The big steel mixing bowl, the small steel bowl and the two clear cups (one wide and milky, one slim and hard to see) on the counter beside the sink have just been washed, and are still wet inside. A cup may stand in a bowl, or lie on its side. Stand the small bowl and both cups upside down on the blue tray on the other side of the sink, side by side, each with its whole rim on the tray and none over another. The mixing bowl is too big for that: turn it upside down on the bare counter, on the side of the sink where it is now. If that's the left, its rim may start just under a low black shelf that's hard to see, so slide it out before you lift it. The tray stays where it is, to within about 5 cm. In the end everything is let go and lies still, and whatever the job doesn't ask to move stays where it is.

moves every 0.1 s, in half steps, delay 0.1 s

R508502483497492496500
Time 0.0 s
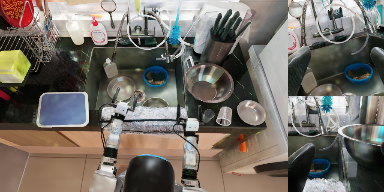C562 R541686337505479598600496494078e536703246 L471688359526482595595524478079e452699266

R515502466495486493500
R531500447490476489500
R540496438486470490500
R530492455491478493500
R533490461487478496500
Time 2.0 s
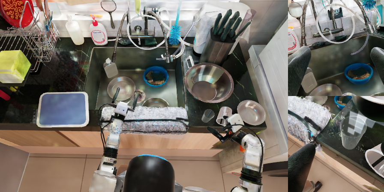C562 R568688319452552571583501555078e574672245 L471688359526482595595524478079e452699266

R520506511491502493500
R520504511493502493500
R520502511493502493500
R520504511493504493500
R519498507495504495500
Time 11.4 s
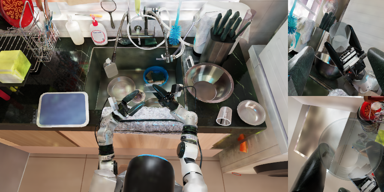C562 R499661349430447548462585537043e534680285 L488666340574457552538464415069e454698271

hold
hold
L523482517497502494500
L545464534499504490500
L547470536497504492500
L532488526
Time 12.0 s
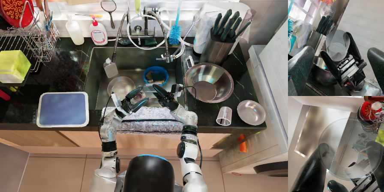C562 R499661349431447549462584537043e534680285 L493661343573453550534463414069e456697274

L519498518
L514496512
L514496510
L514496510
L514494512
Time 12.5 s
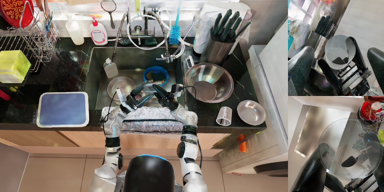C562 R499661349431447549462584537043e534680285 L497660346573454550534461414069e459695278

L512496511
L507498507
L503500504
hold
hold
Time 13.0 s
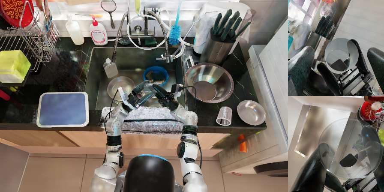C562 R499661349431447549462584537043e534680285 L499659347573454550534461415069e460694279

L502500502500498502460
L502500502500498502460
L500500500500498502460
L500498500502500502462
L500498500502500502463
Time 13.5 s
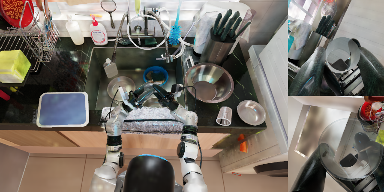C562 R499661349431447548461584537043e534680285 L499659347573455551535461415039e460694279

L500500500500500500463
hold
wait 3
R500502500498500498537
R500502500498500498537
R500500498500500500531
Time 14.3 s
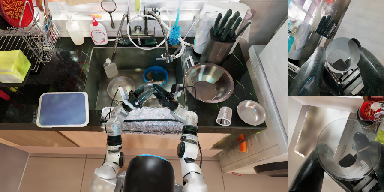C562 R499661349430448549462585537056e534680285 L499659347573455551535461415039e460694279

R502498500500502502512
hold
hold
hold
hold
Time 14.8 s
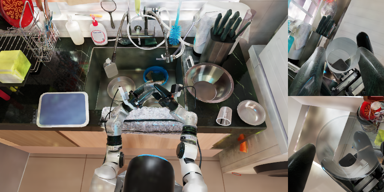C562 R499661348430448549462585537077e534681284 L499659347573455551535461415039e460694279

R523514489500504498500
R544524480499506494500
R563524475500514488500 L482500499498498502490
R572516478500520482500 L464500499499496506490
R570510478500520482500 L456500500497496506490
R566506483497522480500 L441508508493492511490
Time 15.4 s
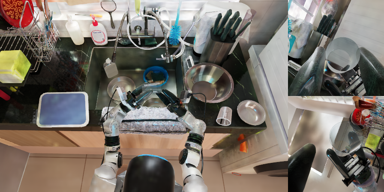C562 R510667345432454557472588538077e537688279 L496659347574457552537462415039e457694279

R563504487497522480500 L429518514488488518490
R561504489495522480500 L422522519487484522490
R561506489495522478500 L422524521485482522490
R565506491493524479500 L423528525483482523490
R555506492493522481500 L431526524484484518490
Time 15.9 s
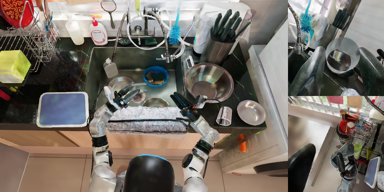C562 R524669342436467570493592537077e541691274 L482664350574473561550462422039e447692279

R557506492491524479500e529508478 L431530526482484519490
R562506493489524477500e533506475 L425536529481482521490
R552502495491520481500 L431532526483482521490
R548502495492520483500 L429532526483480521490
R558508494489524479500 L423532527483478523490
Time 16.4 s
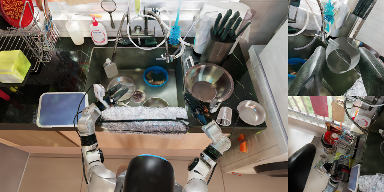C562 R537670341446483582515594530077e546692270 L468671354570495571564462433039e438687279

R556506494489522481500 L429526524484480518490
R555508492489522479500 L426526522484478518490
R561512491487524476500 L420528521483476523490
R553512493489520479500 L428520518487478520490
R555512490487520480500 L425520514485478520490
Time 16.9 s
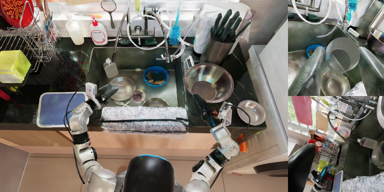C562 R550671340459498591535592518077e550692268 L453677358559515579578468447039e433682279

R559518490485522476500 L421524513483476521490
R551514489487518480500 L429518512487478520490
R551516489487518478500 L426518508485478520490
R557522486482520472500 L418518507483474523490
R549520489485516476500 L426512506486478518490
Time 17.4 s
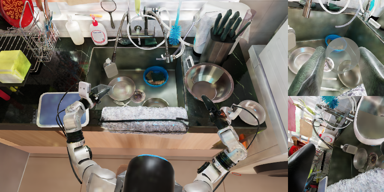C562 R559673338470510595548587506077e554690266 L443681359548530583587474459039e429678280

R551526487482516474500 L426514502484476518490
R556532484480518471500 L415516500483474521490
R548526485482516474500 L425510498486476518490
R544528484482514474500 L423512497484476518490
R548534481479512469500e530486470 L414512494481474521490
